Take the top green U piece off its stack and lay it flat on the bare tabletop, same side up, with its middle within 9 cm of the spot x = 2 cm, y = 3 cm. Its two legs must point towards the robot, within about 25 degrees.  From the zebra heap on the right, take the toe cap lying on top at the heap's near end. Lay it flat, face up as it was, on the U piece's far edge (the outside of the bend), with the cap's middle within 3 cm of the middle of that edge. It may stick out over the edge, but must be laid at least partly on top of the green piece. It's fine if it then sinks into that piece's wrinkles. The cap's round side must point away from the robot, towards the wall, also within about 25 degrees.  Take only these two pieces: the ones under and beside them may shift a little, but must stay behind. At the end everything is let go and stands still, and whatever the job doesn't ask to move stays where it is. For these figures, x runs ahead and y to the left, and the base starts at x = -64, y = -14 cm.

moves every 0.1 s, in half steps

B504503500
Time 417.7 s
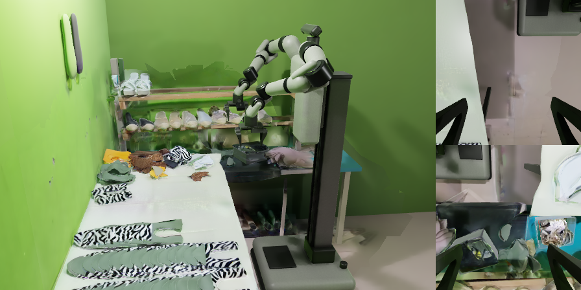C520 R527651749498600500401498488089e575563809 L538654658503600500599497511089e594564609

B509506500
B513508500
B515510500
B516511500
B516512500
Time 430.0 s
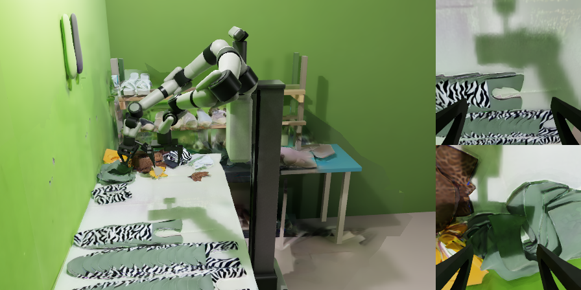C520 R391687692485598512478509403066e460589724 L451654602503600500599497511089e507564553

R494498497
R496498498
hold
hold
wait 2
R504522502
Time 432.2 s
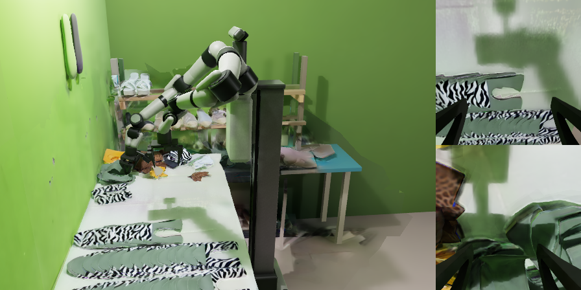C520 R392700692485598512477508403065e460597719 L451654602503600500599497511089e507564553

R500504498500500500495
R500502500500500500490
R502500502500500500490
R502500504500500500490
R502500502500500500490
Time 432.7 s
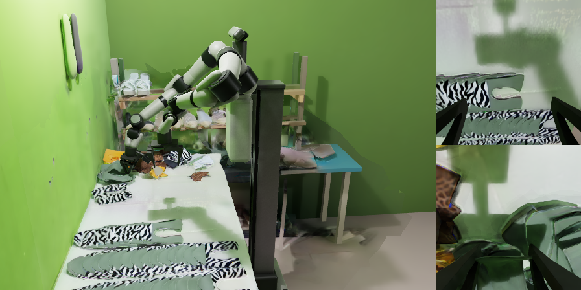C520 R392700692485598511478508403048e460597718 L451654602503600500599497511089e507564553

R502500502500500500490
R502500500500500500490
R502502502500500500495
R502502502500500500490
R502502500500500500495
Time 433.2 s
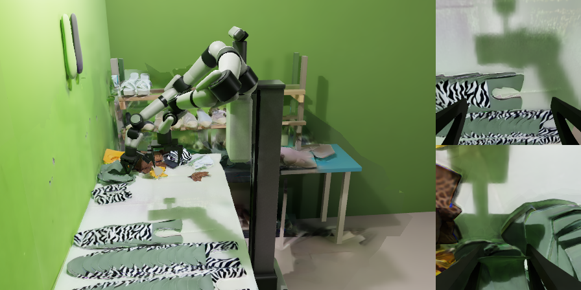C520 R392700692485598511478508403044e460597719 L451654602503600500599497511089e507564553

R502502500500500498495
R502502500500500498495
R500500498500500500505
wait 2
R500488498
R500476498
R510436497
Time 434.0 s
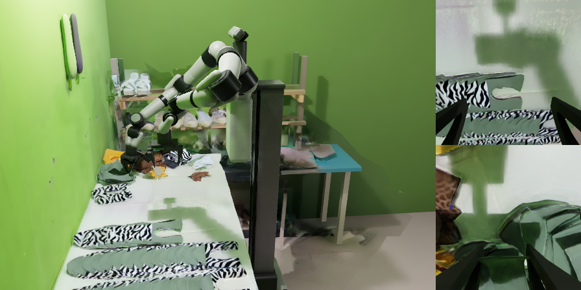C520 R393699691486599510477506403044e460597720 L451654602503600500599497511089e507564553

R520402498
R537424495502498500500
R553464497
R575494491502496496500
R580506485501496494500
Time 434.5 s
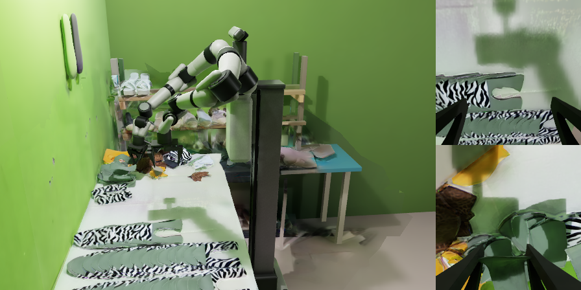C520 R405685686486599508479505402044e465586732 L451654602503600500599497511089e507564553

R572508487500498496500
R576512483
R553508491
R551508491502498496500
R563510488500498496500
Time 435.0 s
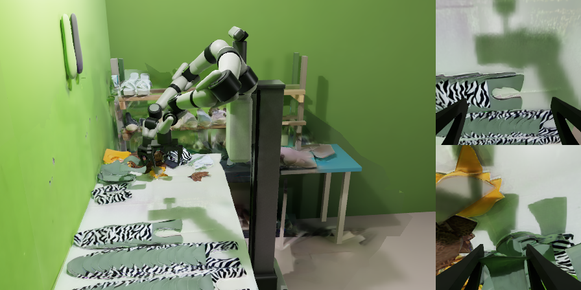C520 R418686682486599507480504402044e468584736 L451654602503600500599497511089e507564553

R584514480501494494500
R553510489
R551510493
R561510488502498498500
R584516478501494494500
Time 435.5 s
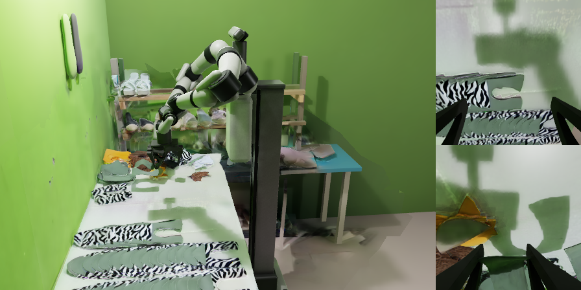C520 R432688676488599505482503402044e471585739 L451654602503600500599497511089e507564553

R553512491
R551510493502498496500
R563510488
R586514480501496494500
R559512490500496496500
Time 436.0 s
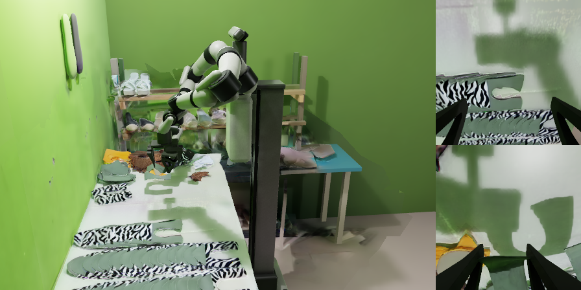C520 R445690671490599504484502401044e472587740 L451654602503600500599497511089e507564553

R549514493502496498500
R559520488500498498500
R584528478499496494500
R557520487500496496500
R541522488
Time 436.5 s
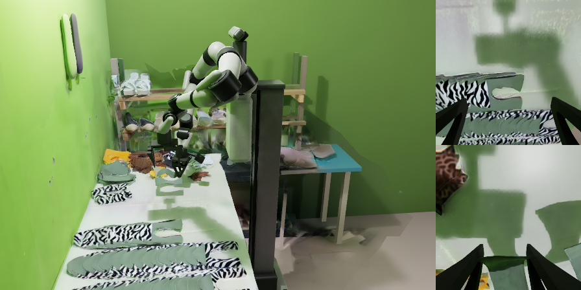C520 R457695668491600503485502401044e474592739 L451654602503600500599497511089e507564553

R537530489
R547536490
R542534498
R528526501
R526520498
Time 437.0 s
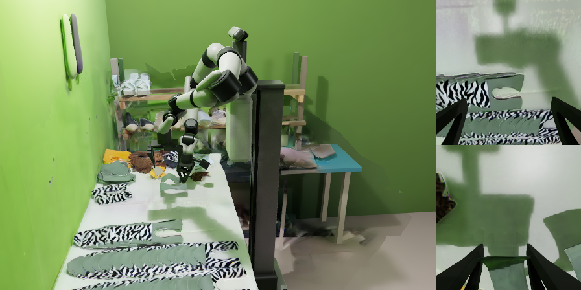C520 R463701665491600502485501401044e474597737 L451654602503600500599497511089e507564553

R522514502
R516514503
R509516507
R510516505
R508514503
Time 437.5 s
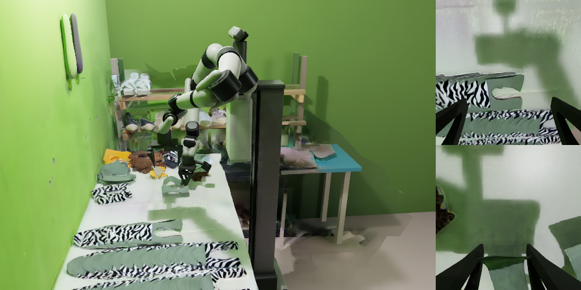C520 R465704666492600504485502401044e475599736 L451654602503600500599497511089e507564553

R508514503
R506512501
R506512501
R504508500500498500522
R504504498500498500522
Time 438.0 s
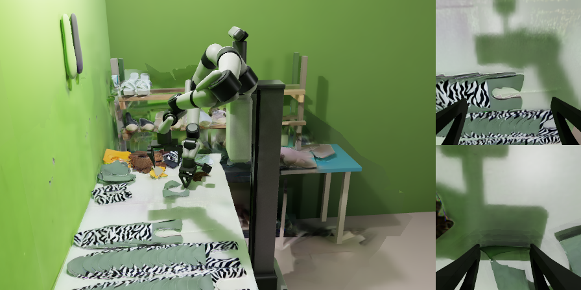C520 R465706666492600504485503401058e475601736 L451654602503600500599497511089e507564553

R502500498500498500514
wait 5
R504502502
R504502502
R504502500
hold
hold
hold
R500452502
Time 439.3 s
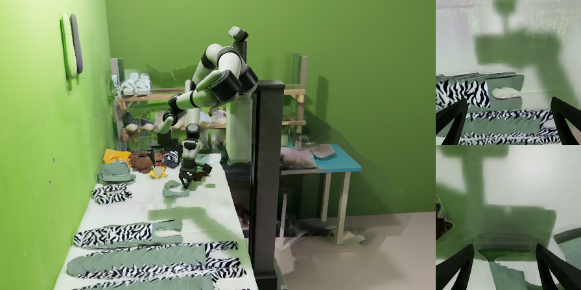C520 R466705665492600504487503401065e475600736 L451654602503600500599497511089e507564553

R500406502
R493390511500520504500
R489408529503536508500
R503448558505538507500
R503474571503534506500
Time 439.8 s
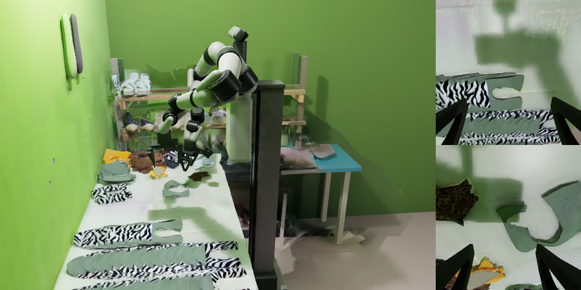C520 R466686671488599505467501406065e479588744 L451654602503600500599497511089e507564553

R496488564503526506500
R494488560501526508500
R496486560499530508500
R499492558499526506500
R500494562501526506500
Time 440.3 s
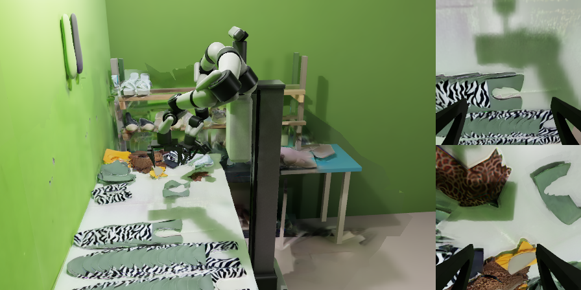C520 R464684687482598510446499416065e487580751 L451654602503600500599497511089e507564553

R506492565499530506500e527466517
R507494555500526504500e521470512
R498492562502526504500
R490490567501532508500
R494492562501528506500
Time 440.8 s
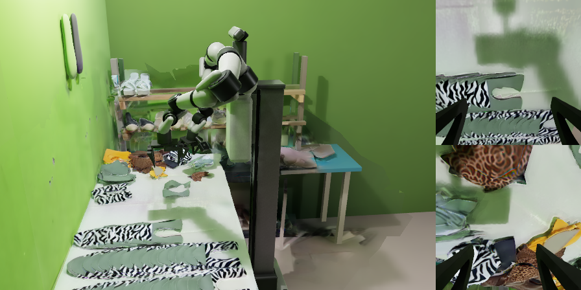C520 R465683702480597515429496430065e493574754 L451654602503600500599497511089e507564553

R497492558499528506500
R494490562499532508500
R486490559501528508500
R480488558501526510500
R482486565499532512500
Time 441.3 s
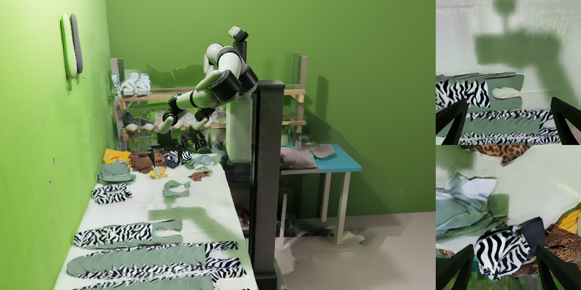C520 R466682716479596519415492448065e499569756 L451654602503600500599497511089e507564553

R484488561501528510500
R486494559501524508500
R482496563499524508500e508476499
R482496565501522508500e506476499
R479508548503512506500
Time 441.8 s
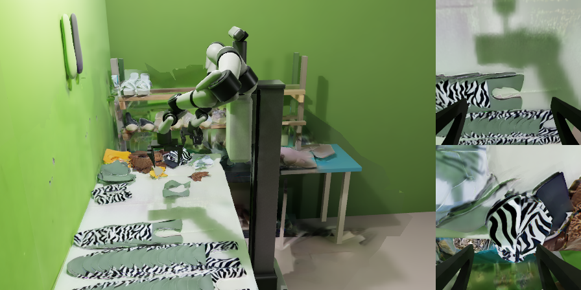C520 R463682731477594524407486465065e502564757 L451654602503600500599497511089e507564553

R490526521
R491530515
R477520510
R475514508
R481512506
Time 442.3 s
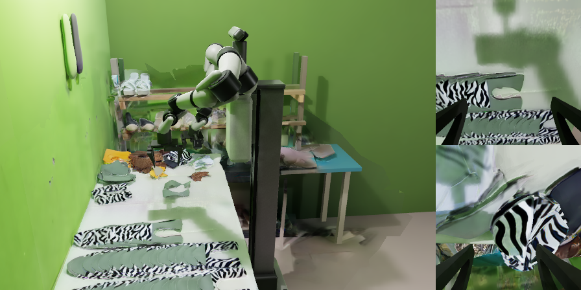C520 R464688735479595524407488466065e500567757 L451654602503600500599497511089e507564553

R482510504
R479508506
R479506506
R480506504
R480506504
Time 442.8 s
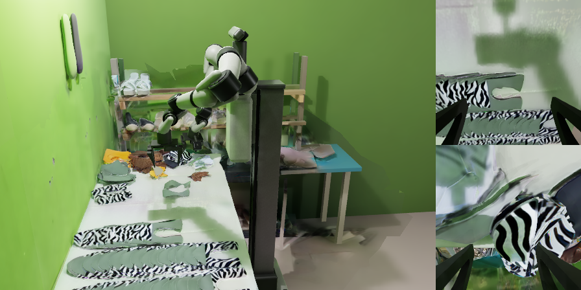C520 R463691736479595524407488465065e499570757 L451654602503600500599497511089e507564553

R480502502
R482498502
R482498500
R482496502
R482496502
R482496502
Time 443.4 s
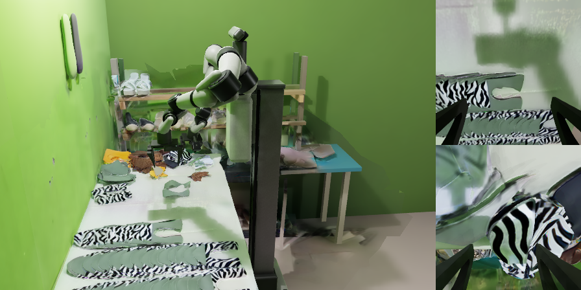C520 R462691736478595524407487466065e499570757 L451654602503600500599497511089e507564553

R490496501
R496498502
R496498502
hold
hold
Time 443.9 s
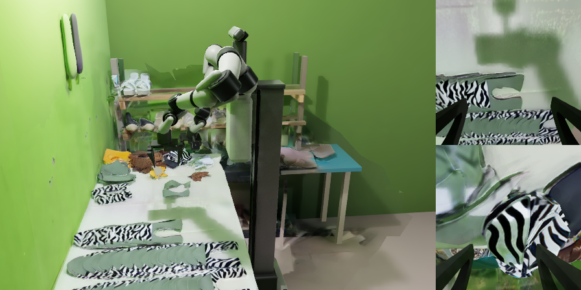C520 R461691736478594524407486466065e499570757 L451654602503600500599497511089e507564553

hold
R500510504500500500505
R499518508498502500505
R501520510
R502512502
R500510500
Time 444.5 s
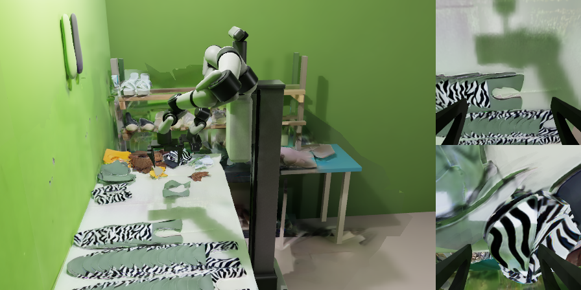C520 R461694738478595524406486467069e498572757 L451654602503600500599497511089e507564553

R496510500
R496512502
R498512500
R500510500
R498508500
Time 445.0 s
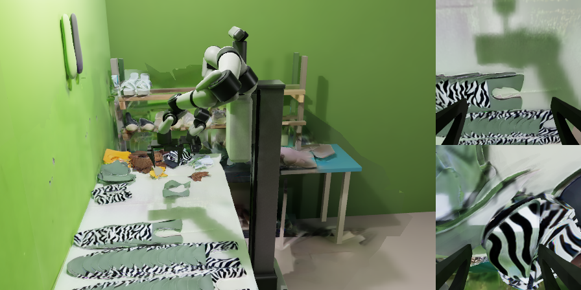C520 R461696739478595524406486467069e497574757 L451654602503600500599497511089e507564553

R498510502
R498506500500500500475
R500504498500500500475
R500502498500500500487
R502502500500500500492
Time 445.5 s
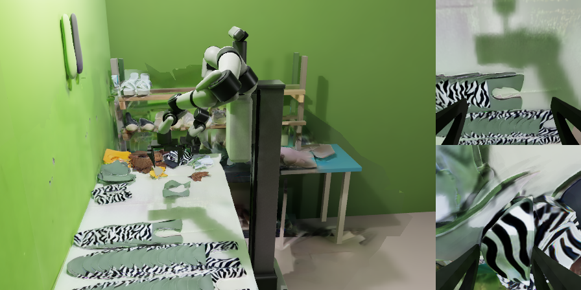C520 R460697739478595524406486467051e497575757 L451654602503600500599497511089e507564553

R502500500500500500492
R500500500500498500494
R500500500500498500495
R500500502500500500495
R500500502500500500505
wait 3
R500490500
R500480500
R505456494502488496500
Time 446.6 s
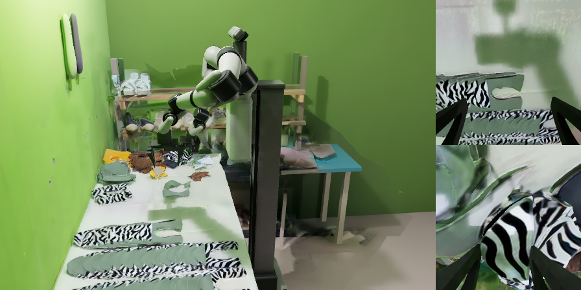C520 R459695739476594523407485466049e498573757 L451654602503600500599497511089e507564553

R503434488502476496500
R511440485503468492500
R511452487507464493500
R509464471507462491500
R508474459505462490500
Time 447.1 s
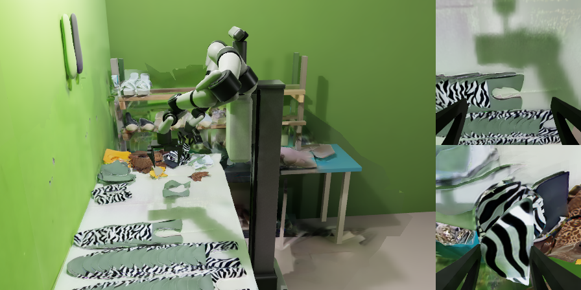C520 R457682734473594520422491439049e503561757 L451654602503600500599497511089e507564553

R503488452505460492500
R505498450505460490500
R507506446505460488500
R503508446505460490500
R505510448505460490500
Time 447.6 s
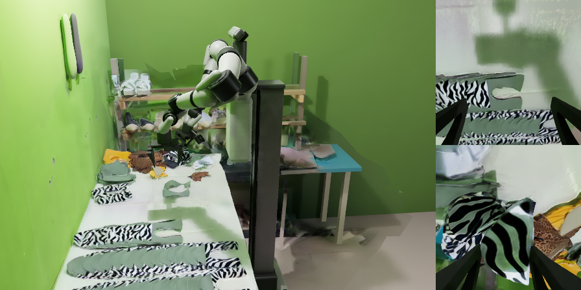C520 R454681722472595513448496415049e501561756 L451654602503600500599497511089e507564553

R504510454505460490500
R504510454507460491500
R502508454507460493500
R500508454507460493500
R500510456507460493500
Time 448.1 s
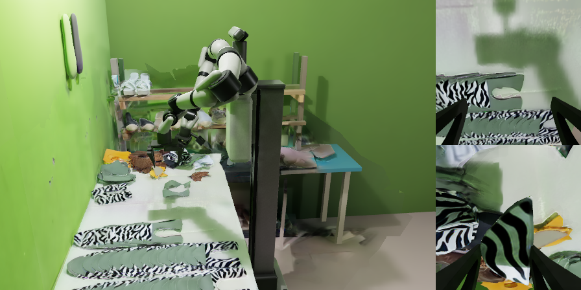C520 R453683710474596507481502402049e494564754 L451654602503600500599497511089e507564553

R496508453507458495500
R492506453507458495500
R490504455507460495500
R486504454506460497500
R478500452506460499500
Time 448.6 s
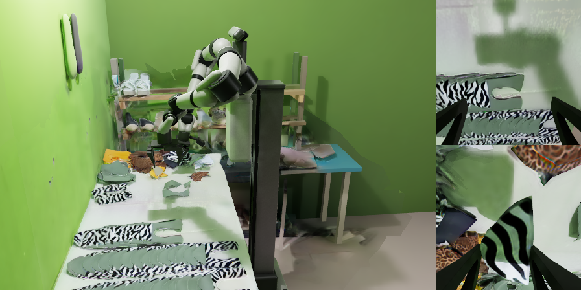C520 R453685699479598503518506402049e486568750 L451654602503600500599497511089e507564553

R475498449506458499500
R477500448504458498500
R477500448504458498500
R479500446504458496500
R477498444502458498500
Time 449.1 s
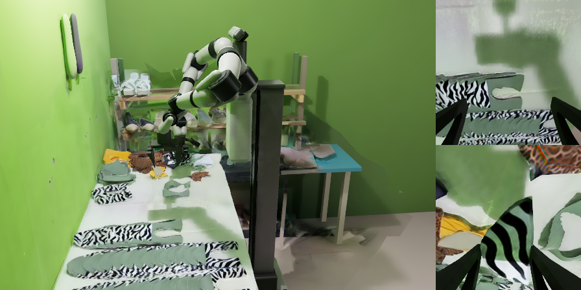C520 R450686688483599500552509415049e476571742 L451654602503600500599497511089e507564553

R477498444502458498500
R481500446502460496500
R479502444502460498500
R481502444502458498500
R483504446504458496500
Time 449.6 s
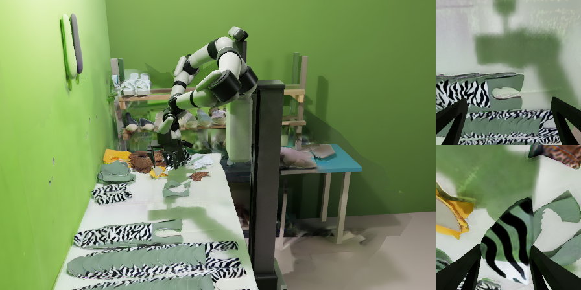C520 R447688677488599499579508440049e466575732 L451654602503600500599497511089e507564553

R481506446504458498500
R481508444502458498500
R485512446502458496500
R489516451504458496500
R492520455505458494500
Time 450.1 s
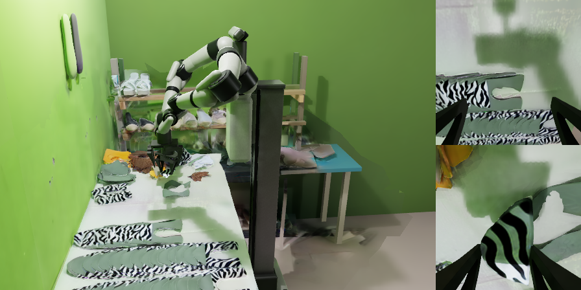C520 R441691663492600497596507471049e459579718 L451654602503600500599497511089e507564553

R504514476504474496500
R509518487506476497500
R507522489506474497500
R504520482504472496500e488490439
R509512487502482496500e491482451
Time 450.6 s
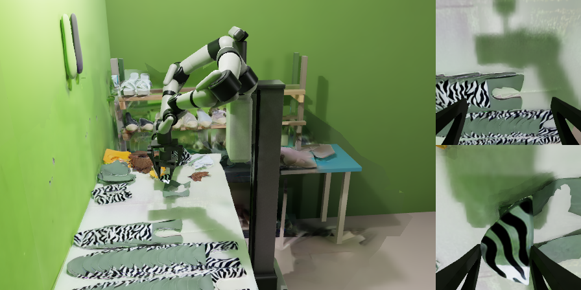C520 R441695657496600498600504492049e456580707 L451654602503600500599497511089e507564553

R503506492504486498500
R499508492504486500500
R504514498504484498500
R508512497502486498500e498486460
R506512499502488498500e498482458
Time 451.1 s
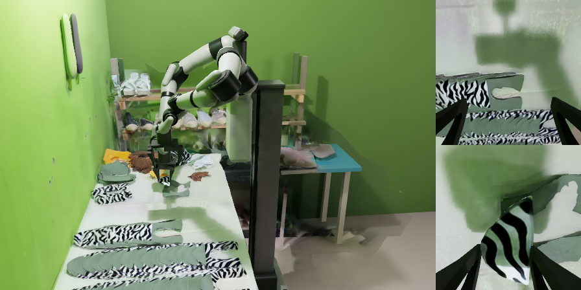C520 R441696655497600499600503501049e455579699 L451654602503600500599497511089e507564553

R500506498504488498500
R497504494502488500500
R504510504504488500500
R505510509504492500500
R507508509e501496488
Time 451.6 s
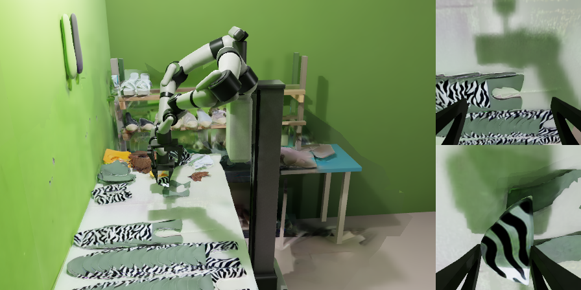C520 R439697652497600499600503507049e455578695 L451654602503600500599497511089e507564553

R507506511e501494490
R505504513
R499504510
R503506512
R503504510
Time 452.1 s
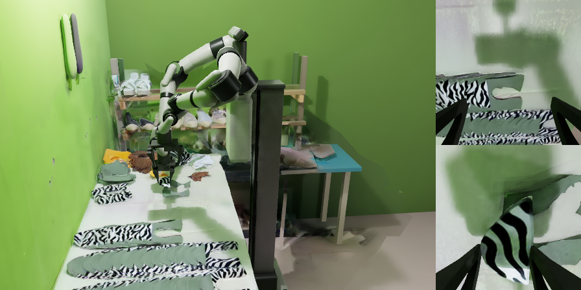C520 R440697653497600500600503508049e455577694 L451654602503600500599497511089e507564553

R504502504
hold
hold
hold
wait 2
R498516502
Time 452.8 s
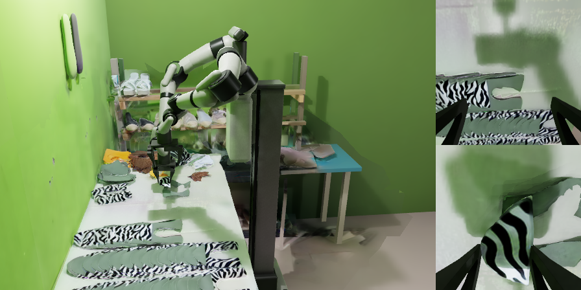C520 R440698654497600500600503508049e455578694 L451654602503600500599497511089e507564553

R496528504
R498532504
R504526502
R504520498
R502518500
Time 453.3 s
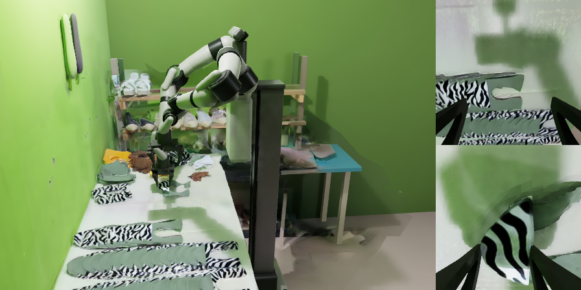C520 R439703654496600500600504508049e455582692 L451654602503600500599497511089e507564553

R504518500
R504516500e501508488
R504514500e501506488
R502512498
R500512496
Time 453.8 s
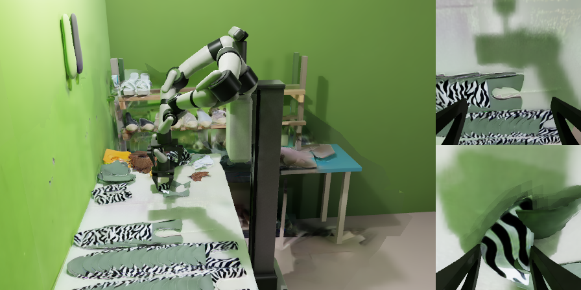C520 R438706654496600500600504508049e456583691 L451654602503600500599497511089e507564553

R506512501
R508506501
R506504501
R506504501
R506504501
R506504501
R506504501
R506504501
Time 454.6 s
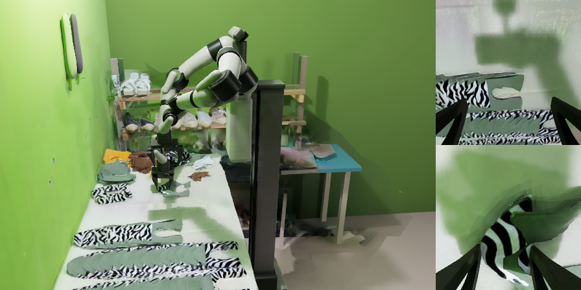C520 R439707654496600500600504508049e456584690 L451654602503600500599497511089e507564553

R506502501
hold
R502500500500502498528
R502500500500502498528
R498500500500500500518
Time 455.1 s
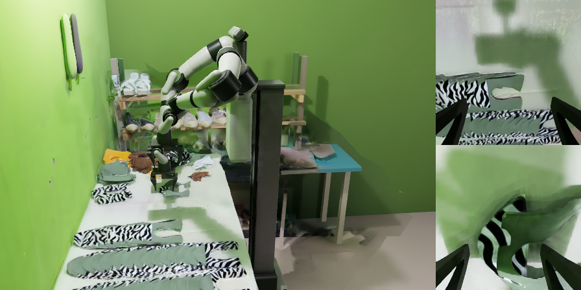C520 R440707654498600500600502508075e456585690 L451654602503600500599497511089e507564553

R494498499
R494498499
R496498502
hold
R498480500
R500460500
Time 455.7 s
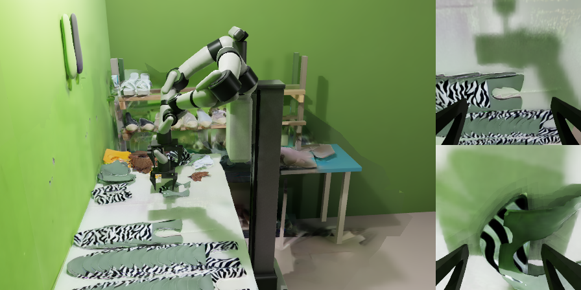C520 R440705654498600500600502509076e456582691 L451654602503600500599497511089e507564553

R496426498498502500509
R492404501500504502509
R486388497500504504509
R485380485496504504505
R486422483496502504500
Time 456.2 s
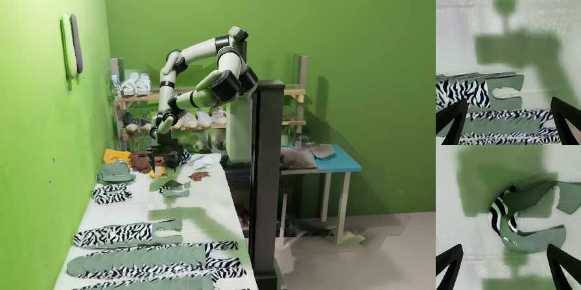C520 R441685656498600502600502509088e456565694 L451654602503600500599497511089e507564553

R489468489
R499492486
R499494486
R499494486
R500494484
R499494486
R501498492
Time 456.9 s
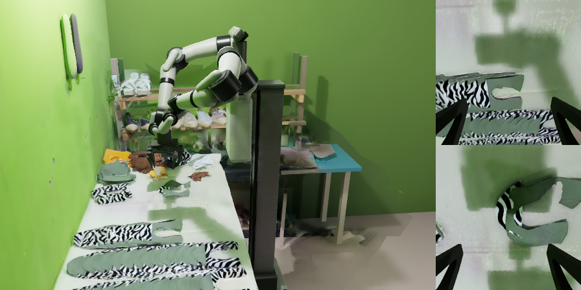C520 R439681655496600501600504509088e456562695 L451654602503600500599497511089e507564553

hold
hold
hold
hold
hold
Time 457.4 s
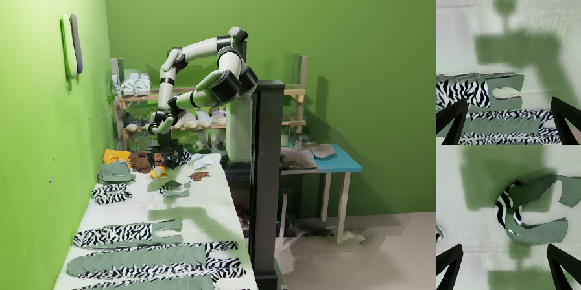C520 R439681655497600501600503509088e456562695 L451654602503600500599497511089e507564553

hold
hold
hold
hold
hold
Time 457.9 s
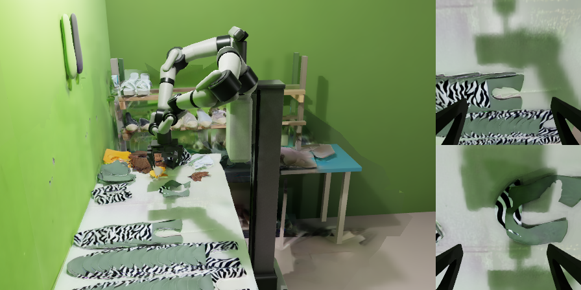C520 R439681655497600501600503508088e456562695 L451654602503600500599497511089e507564553

hold
hold
hold
hold
hold
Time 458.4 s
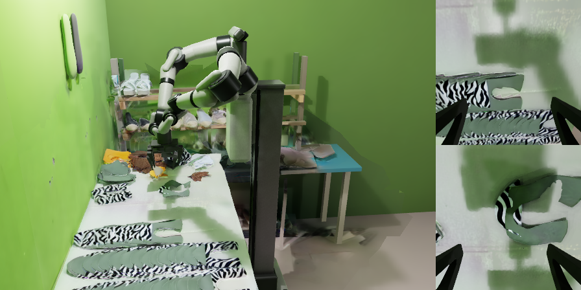C520 R439681655497600501600503508088e456562695 L451654602503600500599497511089e507564553

done
